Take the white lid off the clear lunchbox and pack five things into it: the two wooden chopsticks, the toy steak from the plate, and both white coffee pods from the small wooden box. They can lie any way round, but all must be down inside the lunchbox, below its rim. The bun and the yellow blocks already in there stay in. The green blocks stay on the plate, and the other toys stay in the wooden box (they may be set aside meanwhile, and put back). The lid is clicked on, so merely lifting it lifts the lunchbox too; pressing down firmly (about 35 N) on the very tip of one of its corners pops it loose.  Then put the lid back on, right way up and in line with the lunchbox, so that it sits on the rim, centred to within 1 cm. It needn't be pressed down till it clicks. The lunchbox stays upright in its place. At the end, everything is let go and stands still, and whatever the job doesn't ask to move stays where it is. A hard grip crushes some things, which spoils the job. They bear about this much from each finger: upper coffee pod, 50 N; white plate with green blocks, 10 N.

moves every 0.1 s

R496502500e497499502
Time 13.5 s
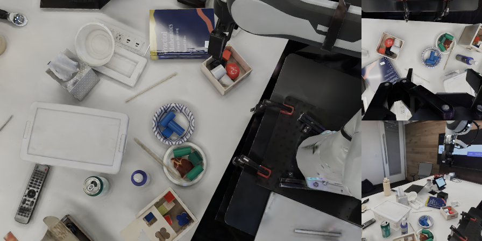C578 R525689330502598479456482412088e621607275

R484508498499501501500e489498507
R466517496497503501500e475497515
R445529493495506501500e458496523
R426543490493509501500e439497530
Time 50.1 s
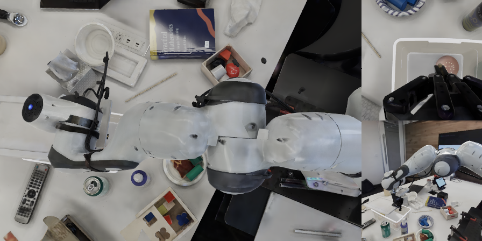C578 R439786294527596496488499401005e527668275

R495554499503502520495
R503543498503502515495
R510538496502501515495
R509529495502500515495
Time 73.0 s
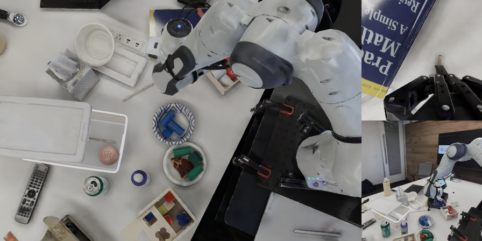C578 R489816356489599495551501414003e547657321

R502446499
R502427498
R505414491499502497496
R508431489498502496496
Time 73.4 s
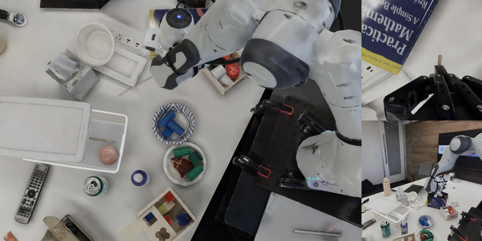C578 R487800358487599496551503414003e550647318

R510431483498504495496
R510439465498508491496
R510441450498513488496
R508450442499515487496
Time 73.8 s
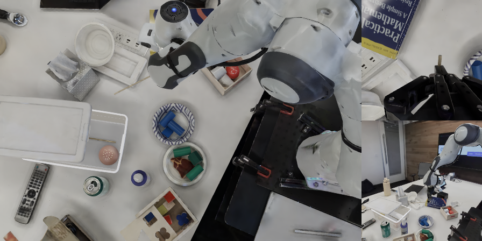C578 R487785350492599494545499411003e554635308

R507457441500515487496
R509465445500514487496
R512475463501511489496
R512476468501511489496
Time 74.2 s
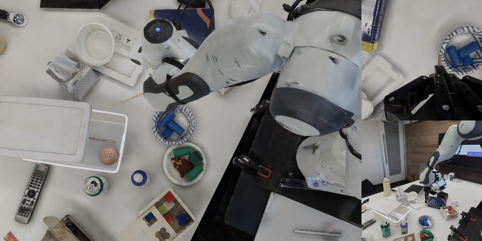C578 R486778333500600494534494406003e555628295

R511476468502513489496
R509473462502514488496
R507475469502511491496
R507474466502511491496
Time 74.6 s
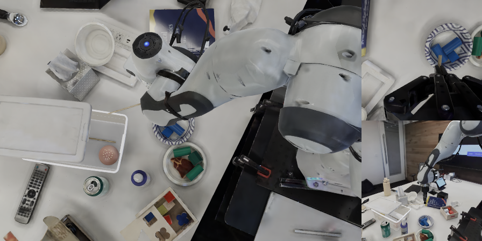C578 R487774323507600494523492403003e556625289

R508473466503512490496
R509472462503513488496
R507475471504511490496
R506474469504511490496
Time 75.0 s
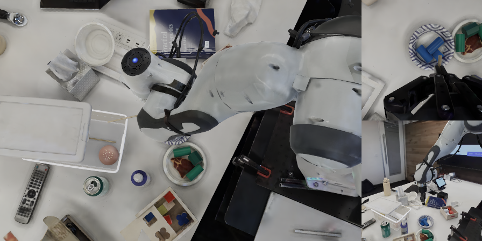C578 R488770311514599493513491401003e558623283

R506473469505512490496
R506471465505513489496
R504474474505511491496
R501474472506511490496
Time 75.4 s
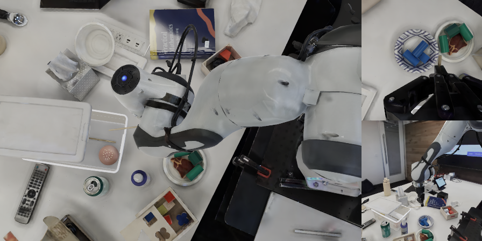C578 R489765300521597493502492400003e560621279

R500474471507512489496
R499473466507513488496
R499477475507511491496
R490493487506508493496
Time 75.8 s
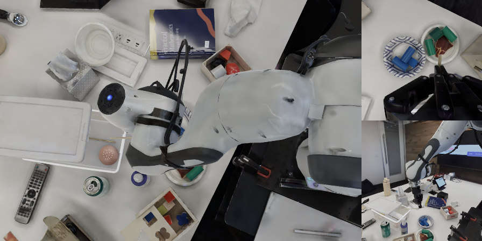C578 R488761289528596492492495400003e559621275

R482508498506506494496
R475521503505505494496
R465527506505504494496
R459530507504504495496
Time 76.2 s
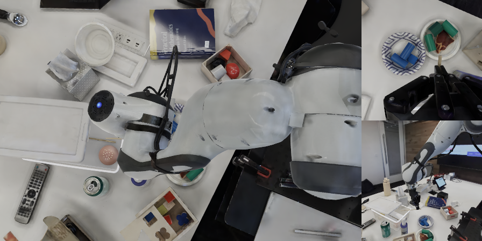C578 R482767288529595495489498401003e553626274

R453529506503504496496
R463519505502503496496
R461516506502503496496
R458513506501503497496
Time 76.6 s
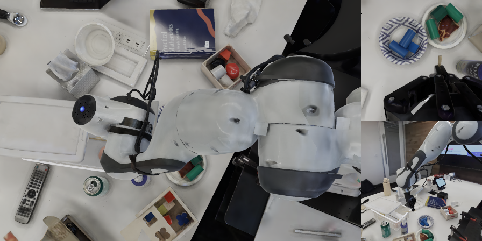C578 R472774290530595496489499401003e544636273

R452513507501503497496
R461510506501503497496
R459512506501503497496
R457514506501503497496
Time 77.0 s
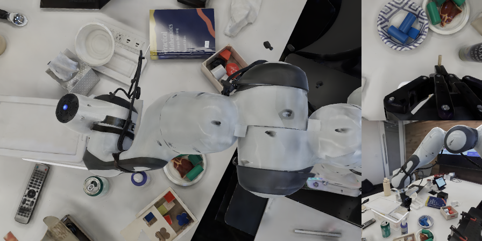C578 R461778291530595495489499401003e537645274

R460512505501503497496
R462511505501503497496
R465511504501503497496
R467509503501503497496
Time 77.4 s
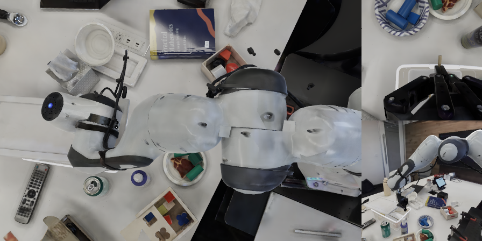C578 R452782293530595495489498401003e532655276

R468507503502503497496
R469506503502503497496
R470506503502503497496
R472508503502503498496
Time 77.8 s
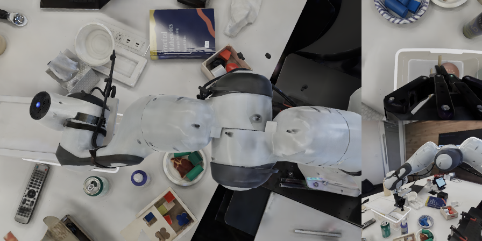C578 R444785294530595495489498401003e529664277

R473510503502503500496
R480517501503503505496
R487521500503503509496
R493529498504503516496
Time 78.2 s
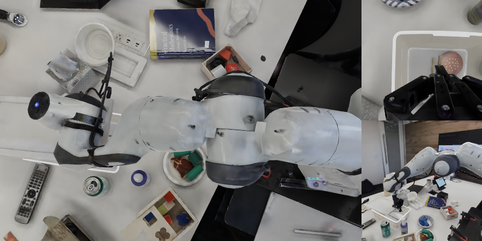C578 R437791295523597495488498401003e527670278

R500534498505502520496
R507533497505502520496
R513525495505501517496
R513516494504501515496
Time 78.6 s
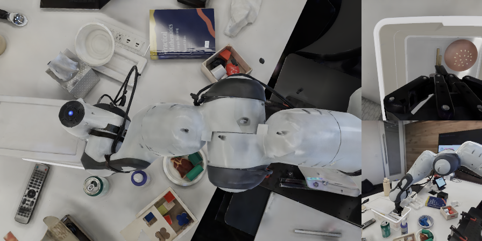C578 R436805296501600499486499401003e527669276

R511503494502500509496
R509499495501500505496
R507497495501500503496
R504498496
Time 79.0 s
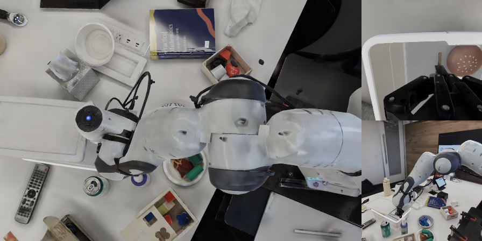C578 R437809296494600501486500401003e528668276

R504500495
R503501495500499501496
R502503496500499502496
R501505496
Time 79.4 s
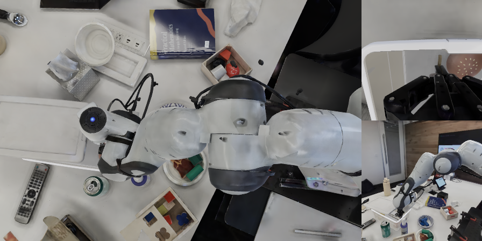C578 R438810295493600501486500401003e528668276

R501505497
R500503497
R499501498
R498499498500500501519
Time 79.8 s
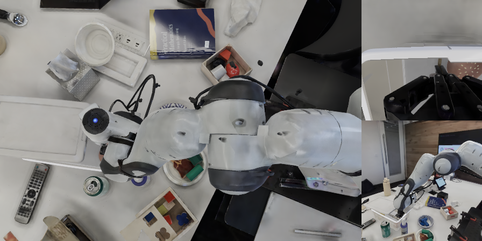C578 R439811295492600501486500401004e527668275

R498498498500500501519
R499499498500500500517
R500499498500500500508
hold
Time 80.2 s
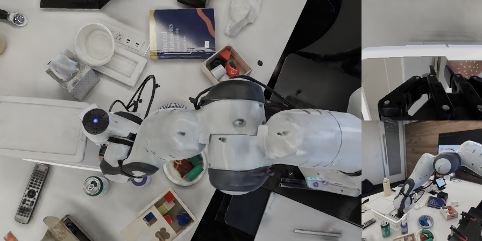C578 R438811295491600501486500401022e527668275

hold
hold
hold
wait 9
R500484501
